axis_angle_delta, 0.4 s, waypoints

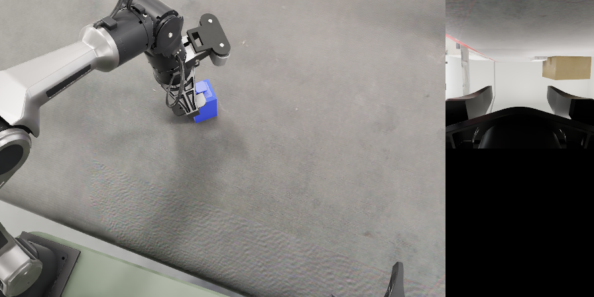R 177 -276 151, 97 13 -22, -13 99 0, 86. L 366 173 103, 16 -5 -99, 73 68 9, 86. Camera 8 -33 793, 37 13 -92, 34 -94 0

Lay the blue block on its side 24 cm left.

right position: 0.0 0.0 0.0
left position: -0.6 0.7 1.0; rotation: 0.04 -0.99 -0.10 25.4; gripper: 8.6
